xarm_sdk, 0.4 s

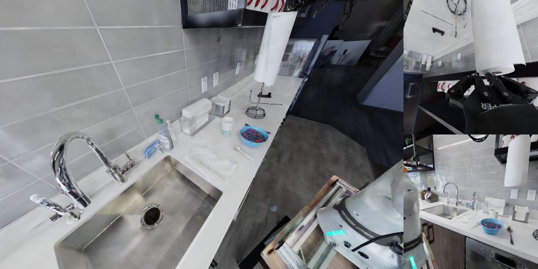R 605 -213 641, 79 -20 -58, 25 97 2, 24. Camera 158 511 596, 66 -38 -65, -52 -85 -3
arm.set_servo_cartesian([604.7, -212.7, 641.4, 178.3, 54.3, 163.9])
arm.set_gripper_position(232)

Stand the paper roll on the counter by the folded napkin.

arm.set_servo_cartesian([586.2, -88.0, 580.7, 179.4, 55.7, 173.7])
arm.set_gripper_position(4)
